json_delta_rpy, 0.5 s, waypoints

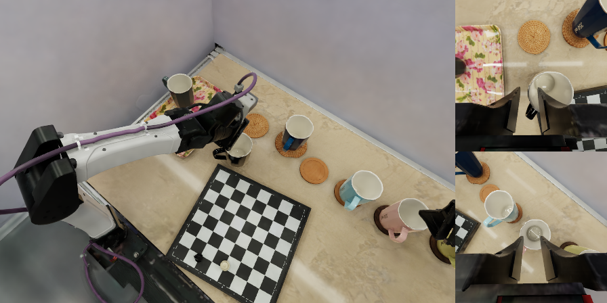R 519 -298 188, 59 54 -61, 67 -74 -1, 33. L 416 218 121, 66 3 -75, -2 -100 -6, 34. Camera 142 -1 762, 32 27 -91, 62 -78 -1

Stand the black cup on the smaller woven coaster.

{"right": {"position": {"x": 0.0, "y": 0.0, "z": 0.1}, "grip": 0.39}, "left": {"position": {"x": 8.8, "y": -3.9, "z": -19.1}, "rotation": {"roll": -2.0, "pitch": -3.9, "yaw": -1.1}}}
